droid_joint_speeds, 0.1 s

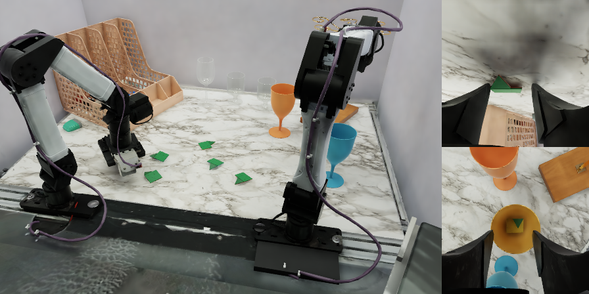R joints -19 88 79 -46 -37 -41, 375 -344 214, 62 43 -66, 56 -83 -1, 52. L joints -31 85 36 -37 -11 108, 232 246 12, 14 14 -98, -66 75 1, 57. Camera -641 -243 687, 81 16 -56, 19 -98 0

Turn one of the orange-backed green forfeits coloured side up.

[0.00, 0.00, 0.00, 0.00, 0.00, 0.00, 0.41, -0.01, 0.02, -0.01, 0.02, 0.00, -0.01, 0.36]
